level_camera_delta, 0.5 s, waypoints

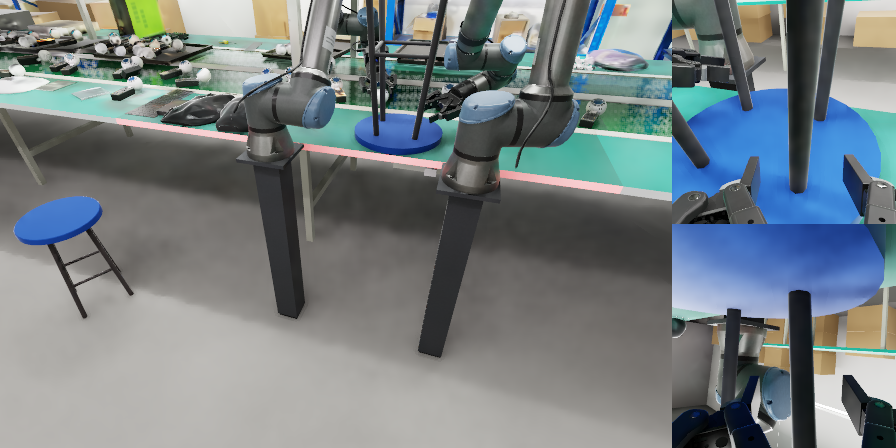R 275 441 1143, -88 31 -36, 41 11 -91, 61. L 155 443 1339, 7 37 -93, -100 5 -6, 62. Camera 1304, -1 61 80, 100 2 0

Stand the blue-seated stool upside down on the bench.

R530474513500500500499 L497474533500500500499
